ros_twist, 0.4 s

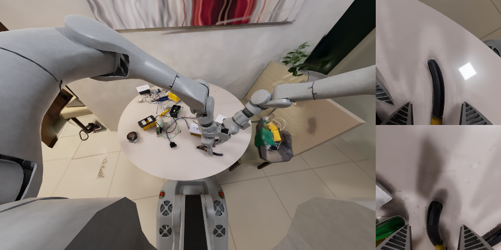R 408 -155 33, -10 50 -86, -98 -19 0, 57. L 327 -119 35, -10 -26 -96, -93 36 0, 56. Base. Head 0 51. Camera 46 25 625, 63 0 -78, 0 -100 -1

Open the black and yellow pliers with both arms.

right_twist: {linear: {x: 0.010, y: -0.090, z: 0.178}, angular: {x: 0.00, y: 0.01, z: 0.01}}
right_gripper: {position: 0.060}
left_twist: {linear: {x: 0.015, y: 0.047, z: 0.194}, angular: {x: -0.01, y: 0.01, z: -0.01}}
left_gripper: {position: 0.060}
cmd_vel: {linear: {x: 0.000, y: 0.000}, angular: {z: 0.000}}
head: {pan: 0.00, tilt: 0.00}
